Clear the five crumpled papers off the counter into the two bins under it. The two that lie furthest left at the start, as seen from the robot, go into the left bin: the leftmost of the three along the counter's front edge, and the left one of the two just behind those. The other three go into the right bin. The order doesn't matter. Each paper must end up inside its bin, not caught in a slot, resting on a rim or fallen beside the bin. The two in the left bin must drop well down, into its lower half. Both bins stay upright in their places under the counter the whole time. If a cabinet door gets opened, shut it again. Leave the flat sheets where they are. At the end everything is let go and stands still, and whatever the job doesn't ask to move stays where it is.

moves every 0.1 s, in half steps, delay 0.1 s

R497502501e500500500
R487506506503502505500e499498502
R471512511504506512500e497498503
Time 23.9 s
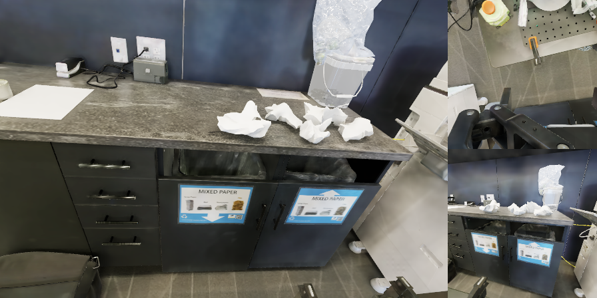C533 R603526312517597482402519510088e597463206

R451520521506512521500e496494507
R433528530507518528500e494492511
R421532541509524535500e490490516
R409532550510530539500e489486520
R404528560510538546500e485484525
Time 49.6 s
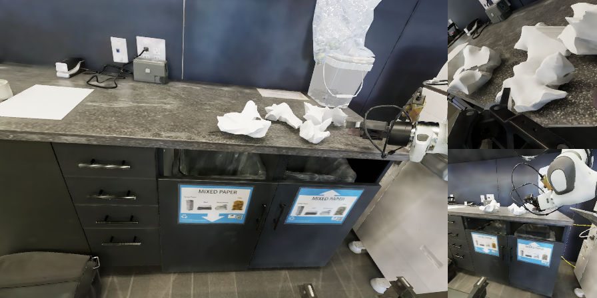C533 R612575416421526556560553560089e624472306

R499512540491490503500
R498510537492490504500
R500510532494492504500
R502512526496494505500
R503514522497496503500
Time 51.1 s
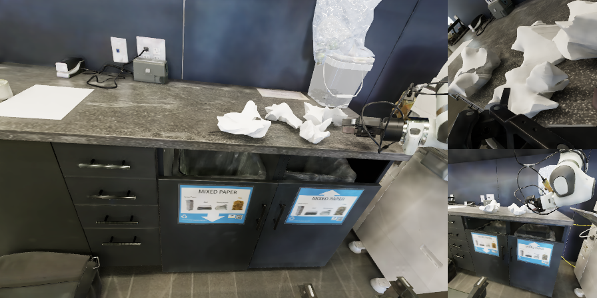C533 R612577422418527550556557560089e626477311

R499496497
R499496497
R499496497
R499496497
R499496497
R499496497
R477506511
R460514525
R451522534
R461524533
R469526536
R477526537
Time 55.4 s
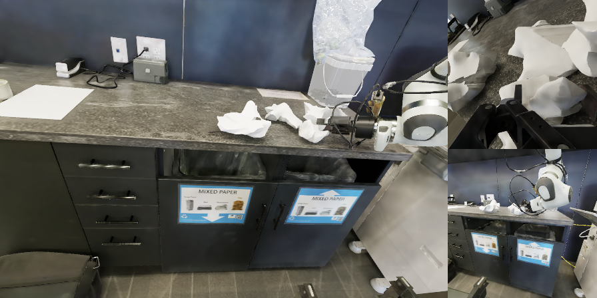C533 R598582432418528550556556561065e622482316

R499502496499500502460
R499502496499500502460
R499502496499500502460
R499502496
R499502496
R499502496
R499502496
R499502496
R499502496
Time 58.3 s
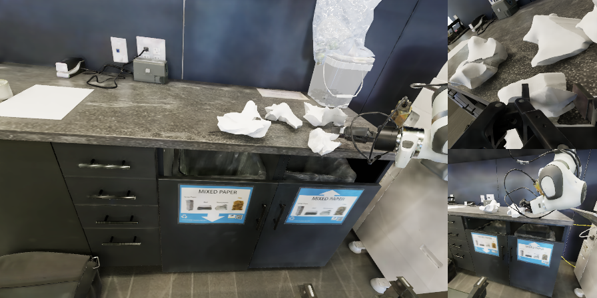C533 R604580412420524555559550563052e623472306

R536476411518516498460
R539480416518516498460
R539492422518516498460
R541502427516518497460
R539504441516516497490
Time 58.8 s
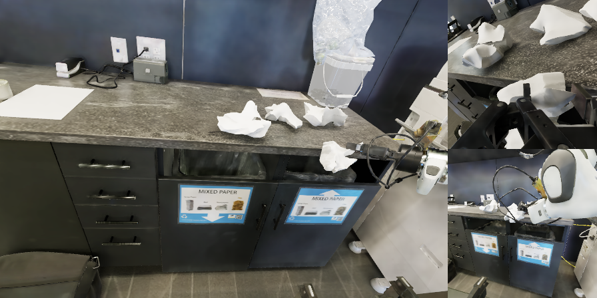C533 R610582394425521562564543563049e625467299

R539520454514518496490
R541534467514520496490
R534526486511516498490
R535542508513518498490
R537556527513520498490
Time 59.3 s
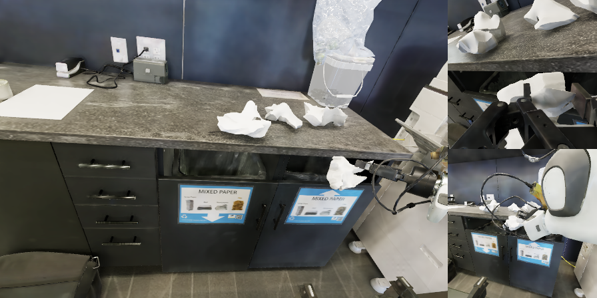C533 R614589384431520569571538560049e628468298

R533548532513518500490
R536554550513518500490
R541556571515520501490
R543554580515520501490
R539554591515520501490
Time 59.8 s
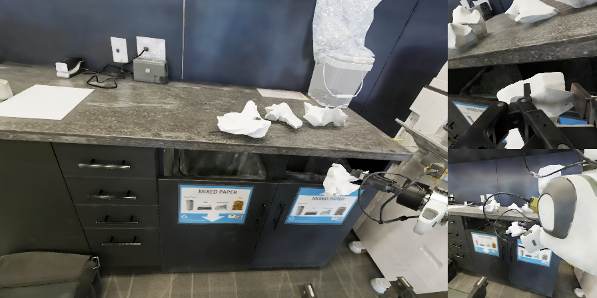C533 R618599387438517577577534554049e633475304

R539554598515522501490
R534542587514518503490
R534540592514520503490
R536540599514522503490
R532530587512518502490
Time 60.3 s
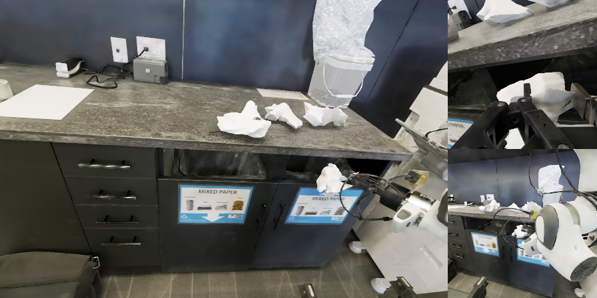C533 R621608397446513583582532548049e637485310

R530530592512518502490
R532532599512520502490
R530524586510516501490
R528526594510518501490
R531528603512520502490
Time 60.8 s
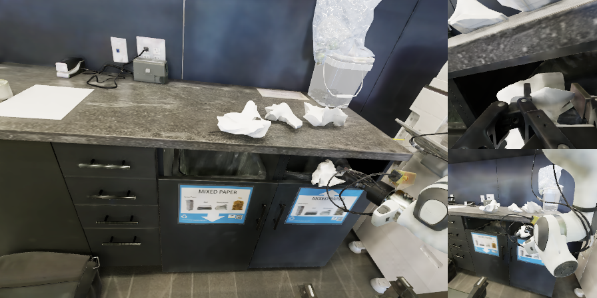C533 R624614411456507590586531540048e639496316

R529522590510518501490
R527524596510518501490
R529524603508520503490
R528518592506516502490
R525518595506516502490
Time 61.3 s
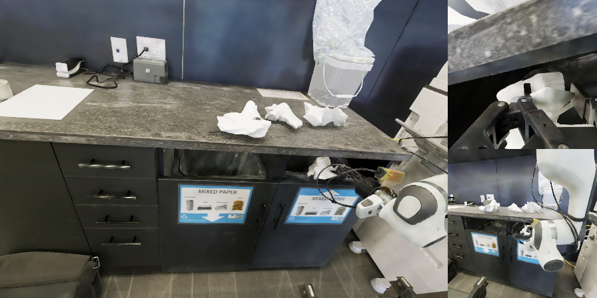C533 R627617423465501594589531533048e639504320

R526516593506516500490
R526516591508516503490
R524514573506514502490
R523514565504512501490
R524512561504512501490
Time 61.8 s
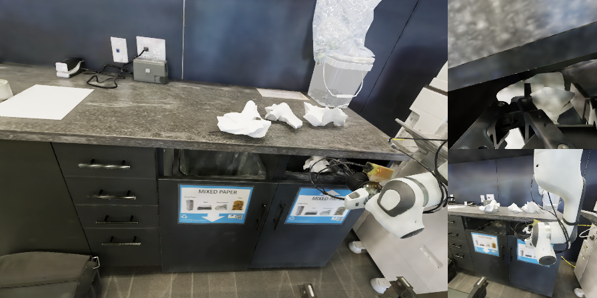C533 R628619434471497596591531528048e638511323

R523510558504512499490
R521508556504510499490
R519508551504510499490
R519506549502510501490
R518506548502510501490
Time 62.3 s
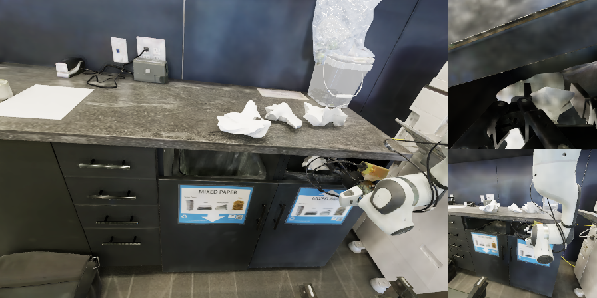C533 R629621440475495597592531525048e637516324

R518504548502508501490
R517502544502508501490
R517502537502508501490
R515500530502506501490
R514500528
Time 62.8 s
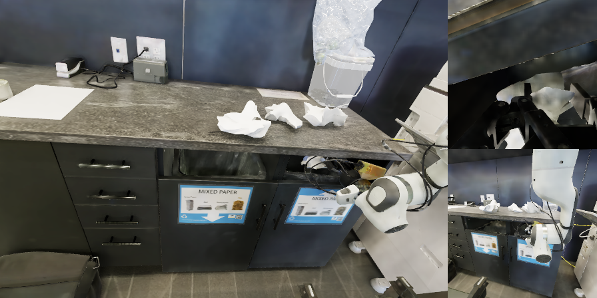C533 R630622443477494597592531524047e637519325

R514498526
R514498526
R511498523
R508500515
R504502508
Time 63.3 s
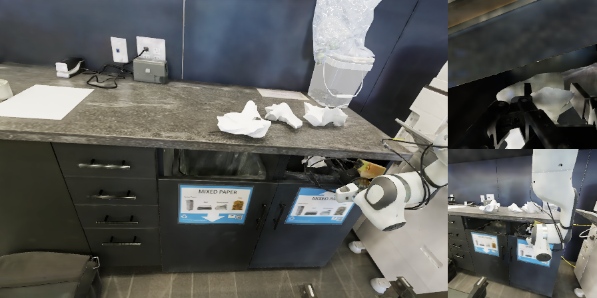C533 R632622446479493597593531522047e636521325

hold
hold
hold
hold
hold
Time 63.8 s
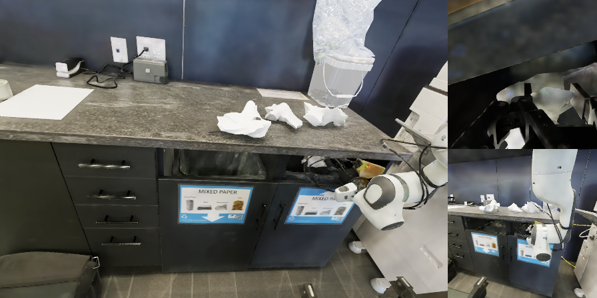C533 R632622446479493598593531522047e636521326

hold
hold
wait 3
R501496498500500500540
R501496498500500500540
R501496498500500500540
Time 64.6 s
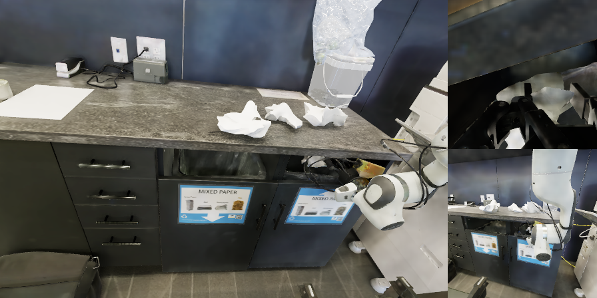C533 R632622446479493598592531522051e636521326

R501496498500500500533
R501496498500500500524
R501496498500500500514
R501496498500500500505
hold
